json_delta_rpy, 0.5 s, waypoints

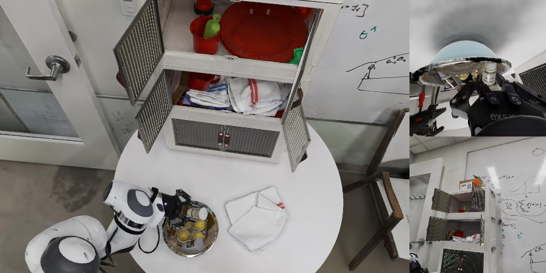R 493 121 83, 13 -76 -63, 98 3 18, 44. Camera 120 6 1315, 49 10 -87, 21 -98 0

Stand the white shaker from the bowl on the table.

{"arm": {"position": {"x": 2.4, "y": -1.5, "z": 2.0}, "rotation": {"roll": 0.3, "pitch": 0.3, "yaw": -0.2}, "grip": 0.00}}
